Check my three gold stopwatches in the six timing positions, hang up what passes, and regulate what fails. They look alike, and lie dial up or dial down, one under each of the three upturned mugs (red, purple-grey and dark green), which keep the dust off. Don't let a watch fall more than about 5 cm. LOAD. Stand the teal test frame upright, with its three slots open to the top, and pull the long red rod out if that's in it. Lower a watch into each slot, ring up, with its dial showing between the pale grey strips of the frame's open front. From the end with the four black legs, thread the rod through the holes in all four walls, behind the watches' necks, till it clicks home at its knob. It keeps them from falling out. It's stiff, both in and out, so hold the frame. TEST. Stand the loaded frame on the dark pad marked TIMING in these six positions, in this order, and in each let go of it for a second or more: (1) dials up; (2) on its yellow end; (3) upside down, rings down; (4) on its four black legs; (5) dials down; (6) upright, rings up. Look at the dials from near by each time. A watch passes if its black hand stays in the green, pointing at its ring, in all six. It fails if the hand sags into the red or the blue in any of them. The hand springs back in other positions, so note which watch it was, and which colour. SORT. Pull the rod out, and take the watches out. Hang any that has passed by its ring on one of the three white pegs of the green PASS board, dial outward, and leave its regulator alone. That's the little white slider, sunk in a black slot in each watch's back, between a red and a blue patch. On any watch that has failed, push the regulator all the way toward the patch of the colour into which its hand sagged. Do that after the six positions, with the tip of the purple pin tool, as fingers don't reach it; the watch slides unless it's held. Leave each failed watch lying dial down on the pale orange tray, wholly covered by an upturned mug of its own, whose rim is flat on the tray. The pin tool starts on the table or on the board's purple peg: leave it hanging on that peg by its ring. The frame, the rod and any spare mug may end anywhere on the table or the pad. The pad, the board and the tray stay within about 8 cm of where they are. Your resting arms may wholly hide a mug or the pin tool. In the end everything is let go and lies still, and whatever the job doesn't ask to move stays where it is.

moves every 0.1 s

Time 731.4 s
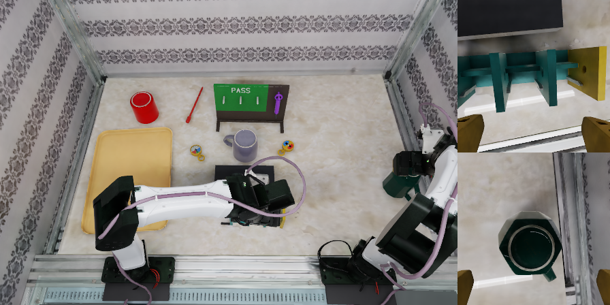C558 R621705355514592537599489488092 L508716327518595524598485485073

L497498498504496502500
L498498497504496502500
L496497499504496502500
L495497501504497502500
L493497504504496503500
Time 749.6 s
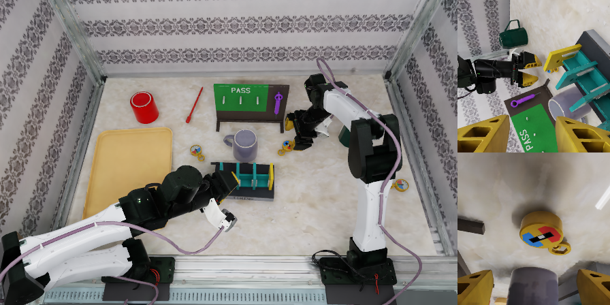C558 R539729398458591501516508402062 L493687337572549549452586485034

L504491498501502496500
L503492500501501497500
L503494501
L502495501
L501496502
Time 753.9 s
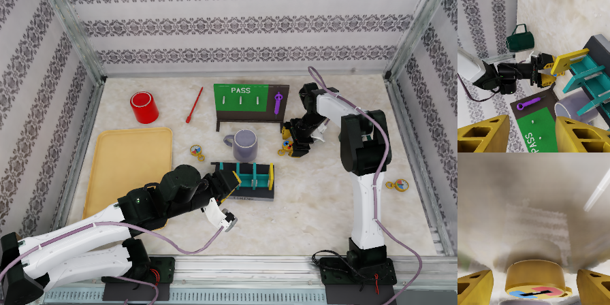C558 R538740397460591492521501402062 L494685337575547547454588486034

R501498500499501499466
R501499499499501500483
R500500497499501500489
R500501497498501500489
R500501497499500500489
R500501497
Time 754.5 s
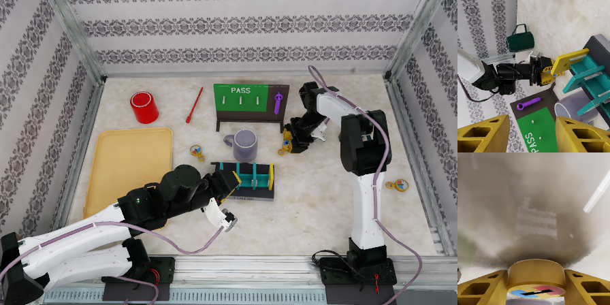C558 R539740397460592492521501402039 L494685337575547547454588486034

R500501498
R500501498
hold
R500501498
R500501498
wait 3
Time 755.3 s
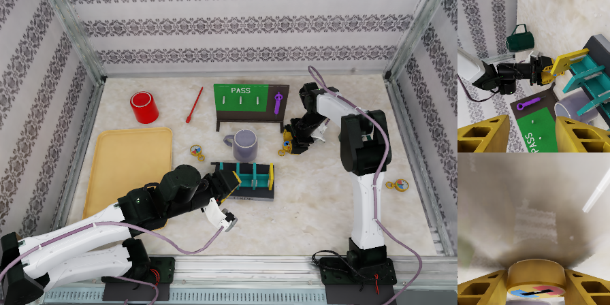C558 R539740397461592492521500402039 L494685337575547547454588486034

hold
R499484497502501502490 L507505505501500498500
R497470495503502503490 L515510509502500496500
R497468495504502503490 L515509509503500495500
R492458491503502506490 L515511509503500494500
R488453484502501509490 L514514509503500494500
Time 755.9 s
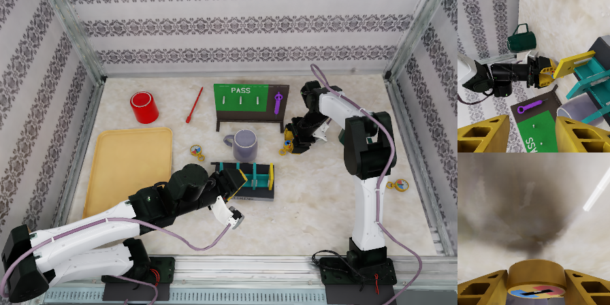C558 R539736395460591493521501402039 L498687339575545548455589487034

R485453477499501511490 L515510510504500493500
R484452474497501512490 L519512512503500495500
R483452473497501513490 L522513513501501497500
R483453473496501513490 L523513513
R482454469496500513490 L516506509
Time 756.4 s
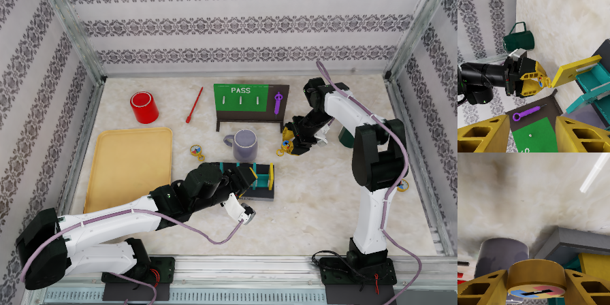C558 R534721385450586490521501402039 L506695345575545549456589487034

R481455467496500514490 L510496503502501496500
R481458466495500515490 L506489500502502495500
R480462464495500516490 L505490500502502495500
R479465463494501517490 L505491499502502496500
R479469463494501517490 L504491499502502496500
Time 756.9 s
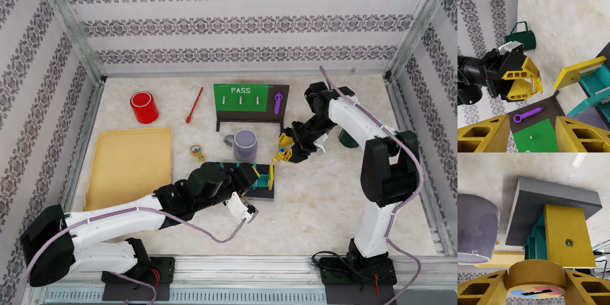C558 R528711371439578484522497403039 L507694345576543550457590488034

R482473475496501514490 L503493499501502497500
R484476480498501513490 L503495498
R485479484499501512490 L501497499
R486480483499501512490 L501498499
R486479489501501512490
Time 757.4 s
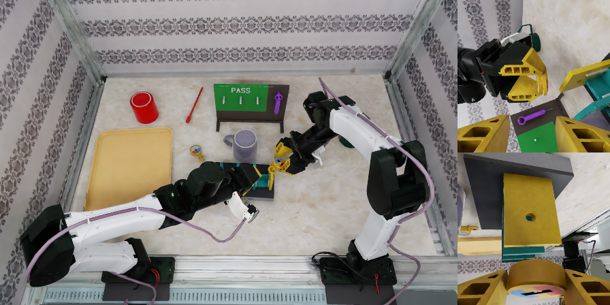C558 R525707361433571478523491403039 L508693345577541549459591489034

R487480494502501512490
R488482497503501511490
R488483497503501510490
R489482497503501510490
R489482497504501510490
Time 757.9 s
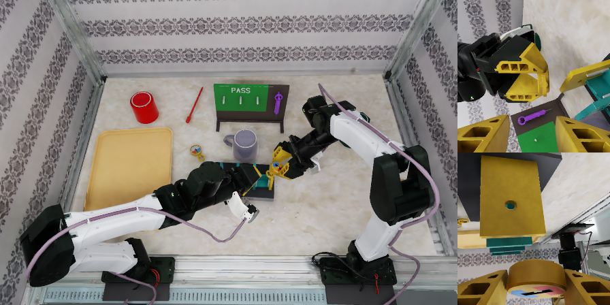C558 R523706357430567477523490403039 L508693345577541549459591489034

R490482499504501510490
R491484501504501509490
R492485504504501508490
R492486505504501507490
R493486505504500507490
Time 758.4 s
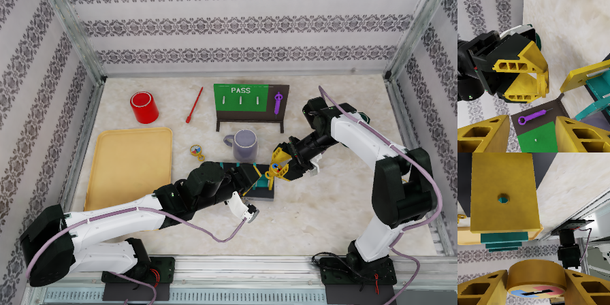C558 R522705356428566477522490403039 L508693345577541549459591489034

R493486504504500507490
R494487504504500506490
R496490504504500504490
R498494503502500502490
R499497502
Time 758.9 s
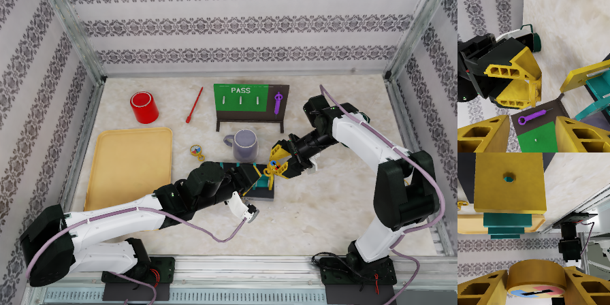C558 R520702356424562479523495403039 L508693345577541549459591489034

R499499502
R500499502
R500499502
R500499502
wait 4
L502501502
L504501504499499501500
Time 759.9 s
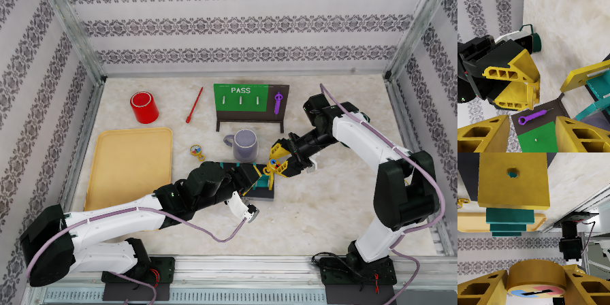C558 R520701357424562479523496403039 L508692345578540549460591489034

L507502506
L509505507498499502500
L510514508496498504500
L511517509496498504500
L509515508496498504500
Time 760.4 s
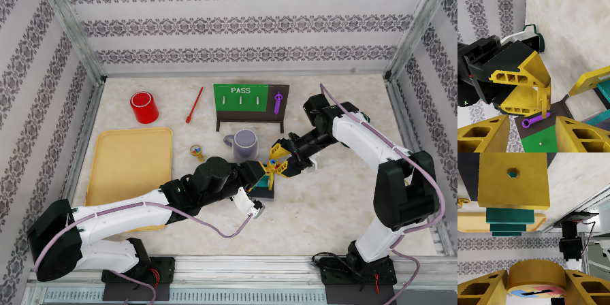C558 R520701357424562479523496403039 L512692347577541548459590489034

L507514507497498503500
L507513507497498503500
L507514507497498503500
L507514507497498503500
L506513506497498503500
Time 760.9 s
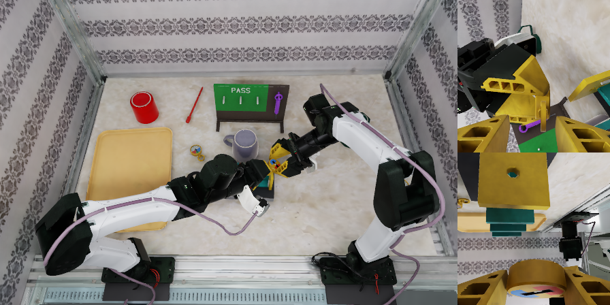C558 R520701357424562479523496403039 L514693349576543548457589488034

L506513506497498503500
L504512505497498503500
L502513504497499503500
L501513503497499502500
L500513503497498503500
L500514503497498503500
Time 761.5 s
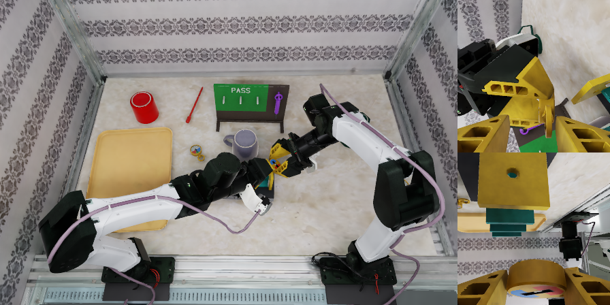C558 R520701357424562479523496403039 L516693350576544548457589488034

L500513503497498503500
L499512502497498502500
L499507502
L498504501
L499503501
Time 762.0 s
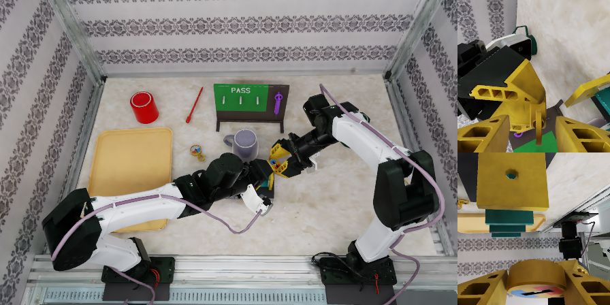C558 R520701357424562479523495403039 L516696350575546547455588485034

L499503501
L499503501
L498502501
hold
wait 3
L499501499500500501466
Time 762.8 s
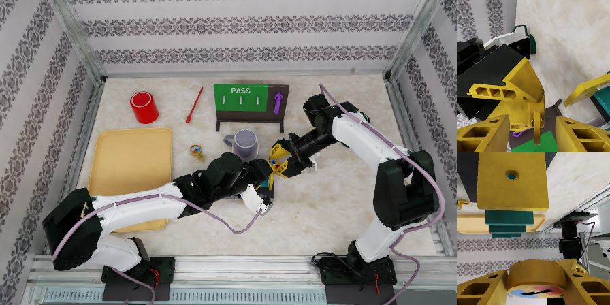C558 R520702357424562479523495403039 L516696350575546547455588484023

L499501499500500501466
L499501500500500501488
hold
hold
hold
L501498500
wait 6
R500500500500500500515
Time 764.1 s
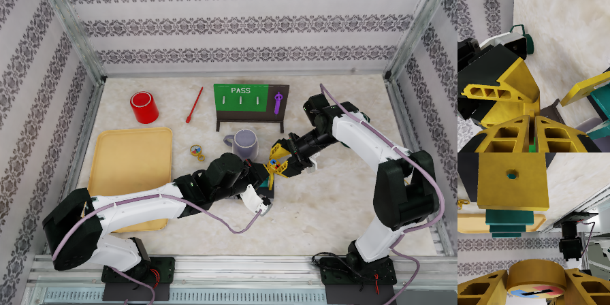C558 R520701357424562479523495403041 L516697350574547547455588484004

R500500500500500500515
R500500500500500500511
hold
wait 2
R511492503503503501500 L498497502495497500497
R523483506505505501500 L495495503489492501497
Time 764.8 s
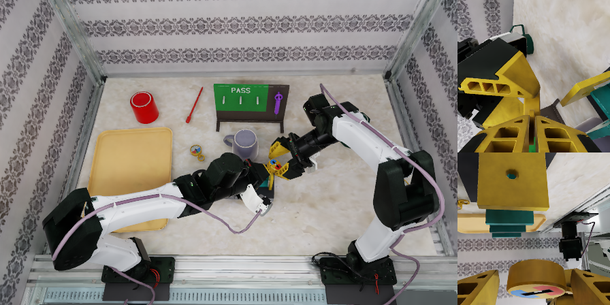C558 R521701357424562479522495403053 L516696350574548547454587483004

R525481506506505501500 L494495503488492501497
R532481504513501500500 L491496505484488501497
R534484502521496499500 L486501504480486503497
R536491499526492497500 L484501505476483504497
R535497498528489495500 L483502505474482504497
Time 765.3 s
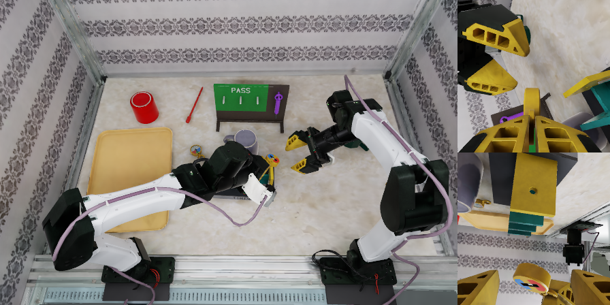C558 R533698361425565491521511403053 L515690353568555548459583463004

R533504495527486493508 L482508504473482505497
R533510493526484492508 L481514503472482507497
R534512493526484491500 L480517501471482507497
R535511493526483490500 L481516500471483506497
R534510494526482489500 L481516498471483506497
